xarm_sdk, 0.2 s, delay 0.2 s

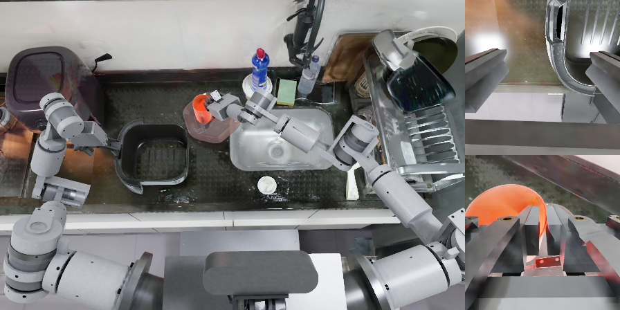R 638 120 117, 58 40 -71, 57 -82 1, 6. L 392 468 205, -1 -1 -100, -1 -100 1, 74. Camera -14 37 1298, 34 0 -94, -1 -100 0
right.set_servo_cartesian([638.4, 119.8, 117.4, 179.4, -45.0, 35.5])
right.set_gripper_position(67)
left.set_servo_cartesian([391.8, 467.6, 205.0, 179.4, 0.3, -0.6])
left.set_gripper_position(846)

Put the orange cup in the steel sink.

right.set_servo_cartesian([626.9, 122.2, 125.4, 178.8, -44.7, 36.4])
right.set_gripper_position(0)
left.set_servo_cartesian([391.8, 467.6, 205.0, 179.3, 0.3, -0.6])
